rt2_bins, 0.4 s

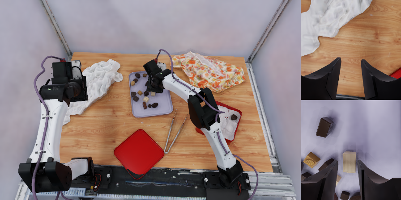R 464 29 35, 52 12 -85, -4 -99 -17, 33. L 288 335 240, 63 7 -77, 12 -99 0, 32. Camera -168 14 976, 51 3 -86, 4 -100 -1

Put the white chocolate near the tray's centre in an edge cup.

0 128 128 127 128 128 128 155 128 128 128 128 128 128 163
